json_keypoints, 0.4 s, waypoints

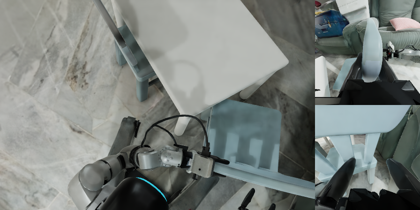R 293 -333 420, 99 0 -17, 0 -100 0, 69. L 264 -134 605, 42 -88 -21, -90 -38 -20, 25. Camera 126 -2 1304, 24 18 -95, 60 -80 0
{"right": {"points": [175.1, -332.3, 440.1, 293.5, -288.2, 419.8, 293.2, -377.2, 419.8]}, "left": {"points": [213.6, -28.4, 631.0, 243.8, -142.8, 600.9, 284.3, -125.7, 609.9]}}

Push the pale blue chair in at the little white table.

{"right": {"points": [175.1, -332.2, 440.1, 293.6, -287.4, 419.9, 293.3, -377.7, 419.9]}, "left": {"points": [201.7, -45.4, 630.4, 265.0, -144.0, 602.8, 281.0, -132.9, 607.2]}}
